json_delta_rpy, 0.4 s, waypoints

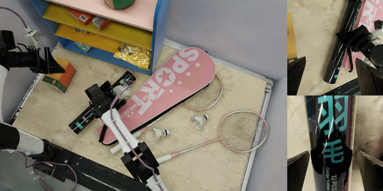R 344 170 36, 57 12 -82, -34 -86 -36, 81. L 338 367 239, 58 -46 -68, -1 -83 56, 85. Camera 135 -106 1047, 27 11 -95, 39 -92 0

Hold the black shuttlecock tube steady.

{"right": {"position": {"x": 6.1, "y": 1.1, "z": 2.3}, "rotation": {"roll": 0.3, "pitch": -0.9, "yaw": 0.4}, "grip": 0.49}, "left": {"position": {"x": -0.3, "y": 0.5, "z": -0.1}, "rotation": {"roll": 0.2, "pitch": -0.2, "yaw": 0.1}, "grip": 1.00}}
